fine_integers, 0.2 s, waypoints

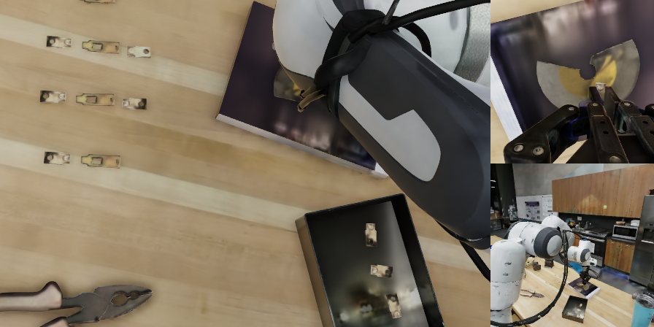R 604 -83 34, 1 -2 -100, 55 84 -1, 11. Camera 297 206 695, 27 -27 -92, -7 -96 26
60415,-8341,3446,8938,29993,-298,1122

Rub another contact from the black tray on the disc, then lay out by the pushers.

60787,-7184,2857,7929,30382,-73,0
